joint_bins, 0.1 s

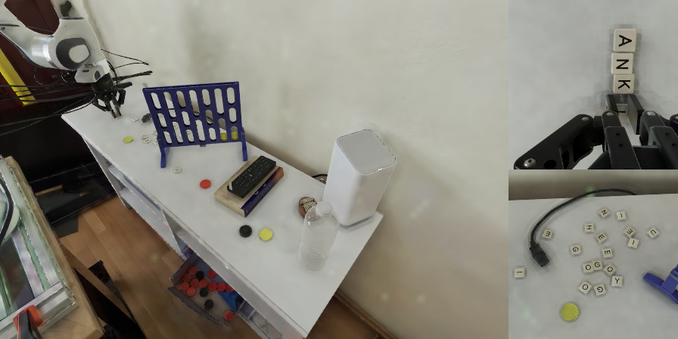R joints 66 58 -19 -98 32 151 118, 431 465 13, 0 0 -100, 100 0 0, 18. Camera 182 -579 569, 50 51 -70, 70 -71 -3

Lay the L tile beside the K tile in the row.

128 128 128 128 128 128 128 96
